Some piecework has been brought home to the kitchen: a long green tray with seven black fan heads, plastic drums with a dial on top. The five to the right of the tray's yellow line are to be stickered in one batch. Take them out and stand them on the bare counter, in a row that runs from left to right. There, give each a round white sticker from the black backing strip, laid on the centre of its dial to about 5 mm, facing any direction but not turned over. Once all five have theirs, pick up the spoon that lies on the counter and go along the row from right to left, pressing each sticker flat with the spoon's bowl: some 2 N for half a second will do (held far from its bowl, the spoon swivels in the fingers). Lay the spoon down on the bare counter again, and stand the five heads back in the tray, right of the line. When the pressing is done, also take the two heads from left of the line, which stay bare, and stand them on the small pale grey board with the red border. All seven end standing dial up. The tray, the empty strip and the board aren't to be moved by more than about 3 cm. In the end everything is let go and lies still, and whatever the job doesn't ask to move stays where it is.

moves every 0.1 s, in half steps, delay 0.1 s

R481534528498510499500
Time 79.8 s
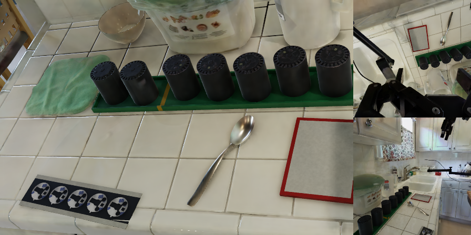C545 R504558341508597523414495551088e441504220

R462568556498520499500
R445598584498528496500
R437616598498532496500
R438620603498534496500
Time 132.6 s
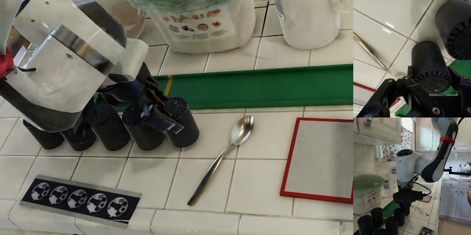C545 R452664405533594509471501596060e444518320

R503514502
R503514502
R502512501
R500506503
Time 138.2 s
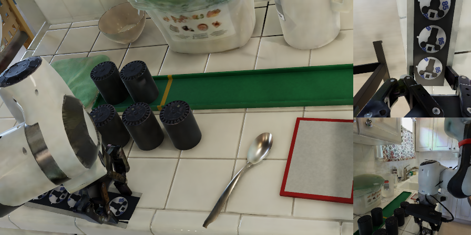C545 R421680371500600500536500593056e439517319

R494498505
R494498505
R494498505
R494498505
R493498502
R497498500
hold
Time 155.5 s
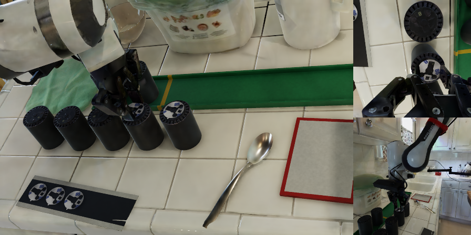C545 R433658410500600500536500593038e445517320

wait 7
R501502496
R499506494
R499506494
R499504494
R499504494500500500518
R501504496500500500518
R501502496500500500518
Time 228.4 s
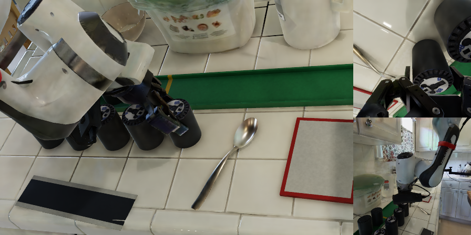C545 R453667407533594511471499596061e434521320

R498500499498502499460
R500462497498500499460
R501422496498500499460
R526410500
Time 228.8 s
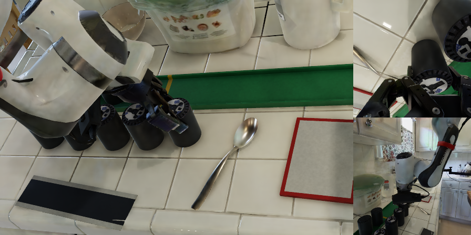C545 R453666408533594510472499596061e434521320

R553406500
R577414499
R567440491
R573460488
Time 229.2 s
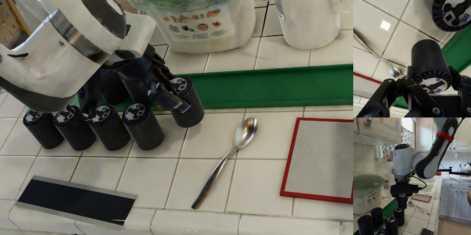C545 R459656411533594511473498596061e438517318

R577476486494496501490
R585484488494496501490
R566484490
R566484496
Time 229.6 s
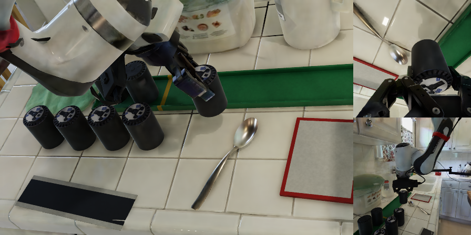C545 R471654411534594509474500597061e443515318

R568486504
R578486510
R560488511
R565490515
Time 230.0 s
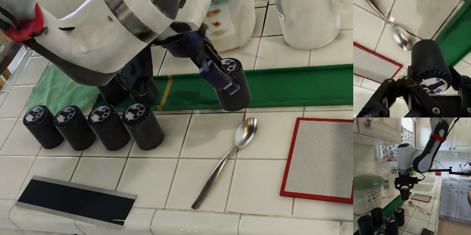C545 R483653411533594508474501597061e447515319

R568494517502494501490
R578496520502494501490
R561498517
R564500519
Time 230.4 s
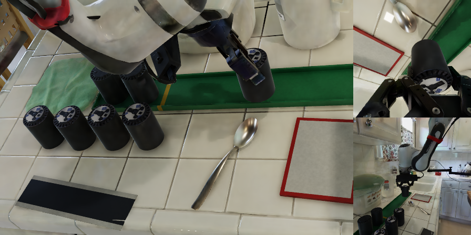C545 R496652413533594508474500597061e452516321

R565500520
R576498523
R560498521
R565500520
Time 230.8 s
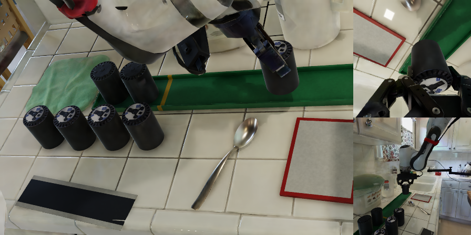C545 R505653415533594508474501597061e456518322

R568502523
R579504526502494501490
R560502521
R561506522
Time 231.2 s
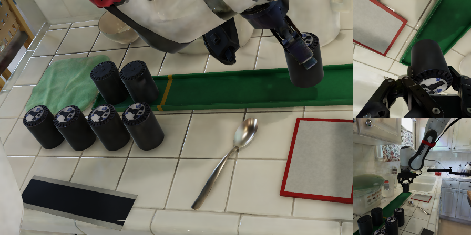C545 R516653416533594508474501597061e461521325

R558508523502494501490
R544506522502494501490
R527522518500494500490
R509534515500494500490
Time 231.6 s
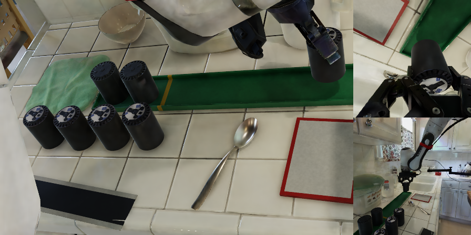C545 R526655418533594508474501597061e466524327

R497534513502494501490
R496534512503494500490
R499528512
R501522511
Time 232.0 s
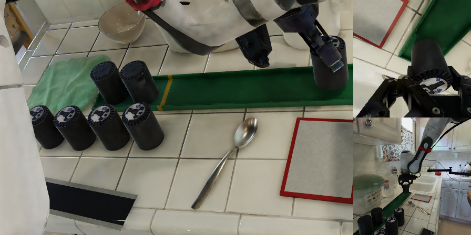C545 R526661418533594508473501596061e467527329

R501516511
R501512511
R503510510
R501510508
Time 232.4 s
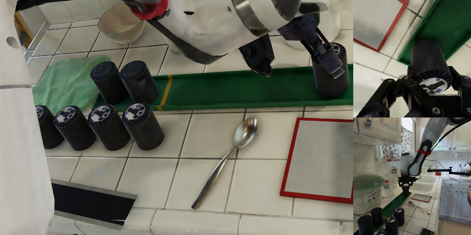C545 R526665418533594508473501596061e467530331

R501508508
R501506508
R500502510
R501502508
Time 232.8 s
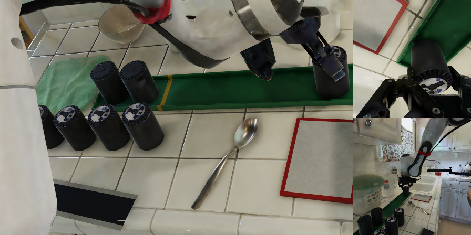C545 R526666418533594509473501596061e467531332

R499502507
R499502507
R499502507
R499502507
R501502506
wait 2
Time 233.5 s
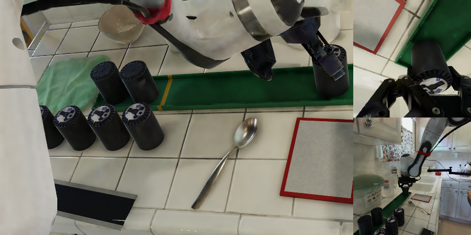C545 R526666419533594510473500596061e467532332

hold
hold
R500500500497498500528
R500498500499498502528
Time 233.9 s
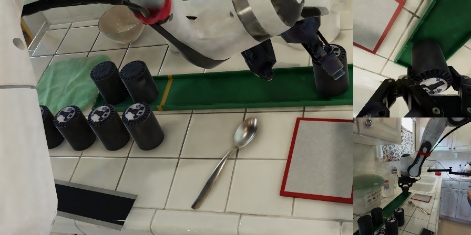C545 R526666419533594510472499596061e467532332

R500454500499500502528
R500408497500500500520
R461400492500500500512
R419406478
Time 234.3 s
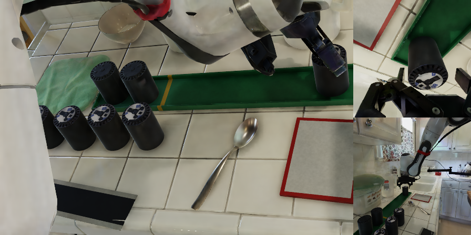C545 R526663422533594512471498596086e466530331

R373434462494502501500
R345460448493504499500
R337474442493504499500
R343478439494506498500
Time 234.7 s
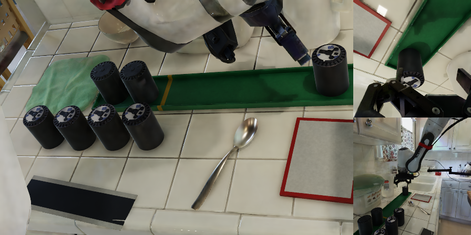C545 R505656423531594513469497595088e458523327

R351476440494506498500
R357474440495506496500
R360472442495506496500
R362470443496506495500
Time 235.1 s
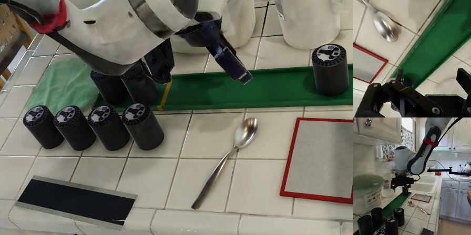C545 R480656420530594512469498595088e447520323

R362472443496506495500
R363472445496506495500
R364472447496506495500
R367472450496506495500
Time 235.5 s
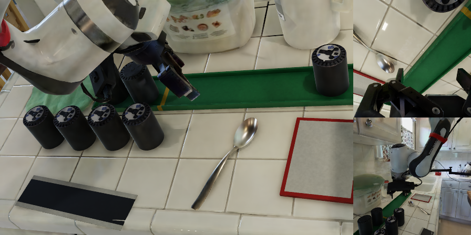C545 R459656417530595512469498595088e438519320

R368484451496506495500
R369494457496506495500
R415494467498506496500
R459490478499508494500
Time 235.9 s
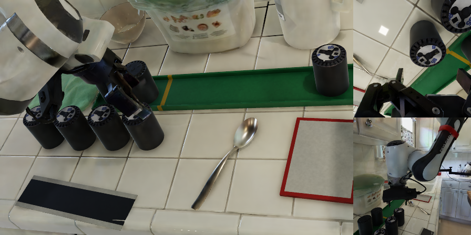C545 R434657411530595511469499595088e430518316

R500488487499508494500
R516488492499508494500
R519488492498506493500
R516488492498506493500
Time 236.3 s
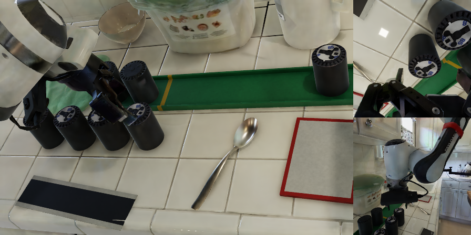C545 R432657411530595511470499595088e429518316

R512488494499504494500
R506490495
R504492495
R501492496
